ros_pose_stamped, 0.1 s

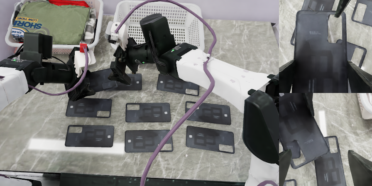R 389 93 158, 16 90 -40, 99 -14 7, 86. L 349 171 120, 31 -74 -60, -94 -32 -9, 76. Camera 9 12 702, 46 0 -89, 1 -100 0
right_pose: {position: {x: 0.3888, y: 0.0927, z: 0.1581}, orientation: {x: -0.618, y: -0.563, z: -0.434, w: 0.336}}
right_gripper: {position: 0.0856}
left_pose: {position: {x: 0.3491, y: 0.1707, z: 0.1200}, orientation: {x: 0.716, y: -0.535, z: 0.385, w: 0.228}}
left_gripper: {position: 0.0759}

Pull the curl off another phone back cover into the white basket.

right_pose: {position: {x: 0.3879, y: 0.0936, z: 0.1527}, orientation: {x: -0.615, y: -0.562, z: -0.433, w: 0.343}}
right_gripper: {position: 0.0817}
left_gripper: {position: 0.0627}
